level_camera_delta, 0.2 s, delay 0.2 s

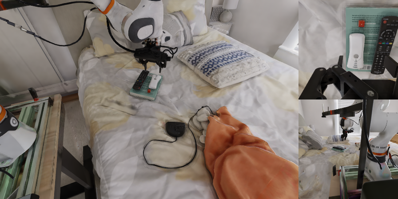R 19 428 659, 3 98 17, -96 -2 27, 80. Camera 590, 0 71 71, 100 1 0

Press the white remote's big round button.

done
